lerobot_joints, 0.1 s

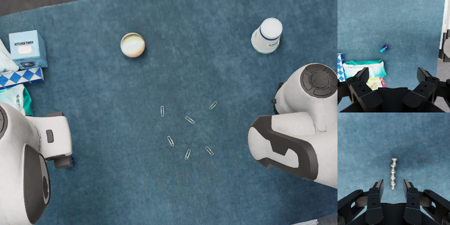R joints -6 -7 -1 -167 0 161 52, 343 -289 75, 1 0 -100, -97 24 -1, 36. L joints 0 -40 -1 -153 1 113 46, 332 247 301, -1 2 -100, -100 3 1, 85. Camera 156 35 1248, 22 -5 -97, -23 -97 0
{"right_j1.pos": -5.6, "right_j2.pos": -6.6, "right_j3.pos": -0.9, "right_j4.pos": -166.7, "right_j5.pos": -0.4, "right_j6.pos": 160.8, "right_j7.pos": 52.4, "right_grip.pos": 43, "left_j1.pos": -0.4, "left_j2.pos": -39.9, "left_j3.pos": -0.6, "left_j4.pos": -153.0, "left_j5.pos": 0.6, "left_j6.pos": 112.7, "left_j7.pos": 45.5, "left_grip.pos": 100}

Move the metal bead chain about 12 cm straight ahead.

{"right_j1.pos": -6.1, "right_j2.pos": -2.3, "right_j3.pos": -1.1, "right_j4.pos": -165.7, "right_j5.pos": -0.5, "right_j6.pos": 163.7, "right_j7.pos": 54.0, "right_grip.pos": 42, "left_j1.pos": -0.4, "left_j2.pos": -39.9, "left_j3.pos": -0.6, "left_j4.pos": -153.0, "left_j5.pos": 0.6, "left_j6.pos": 112.7, "left_j7.pos": 45.5, "left_grip.pos": 100}
